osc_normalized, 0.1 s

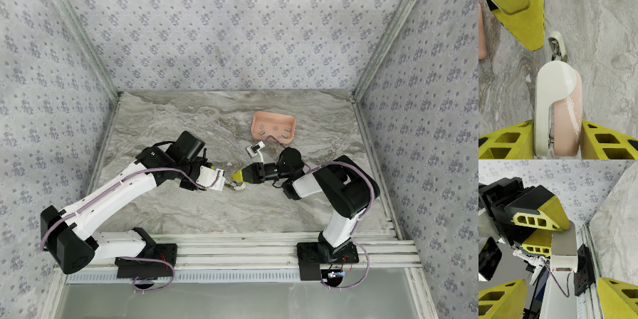R 208 3 185, -16 99 2, 43 9 -90, 55. L 202 91 192, 25 -40 -88, -89 27 -38, 30. Camera -172 -6 948, 50 0 -86, -1 -100 0

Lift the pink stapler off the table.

[0.000, 0.000, 0.000, 0.000, 0.000, 0.000, -0.18, 0.001, 0.001, -0.002, 0.000, 0.000, 0.000, 0.42]
